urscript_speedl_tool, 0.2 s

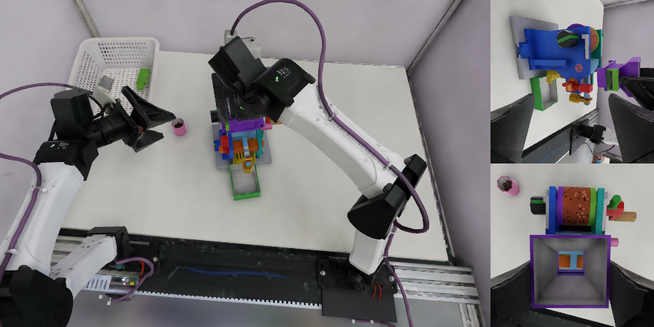R 2 562 432, -13 74 66, 98 1 18, 74. L -188 596 412, 63 39 67, 50 -87 3, 84. Camera 829, 1 89 46, 100 -1 0

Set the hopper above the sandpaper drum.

speedl(in_tool([-0.014, -0.001, 0.017, 0.01, 0.02, 0.01]), a=5) # right
rq_move(156) # right
speedl(in_tool([0.000, 0.000, 0.000, 0.00, 0.00, 0.00]), a=5) # left
rq_move(0) # left
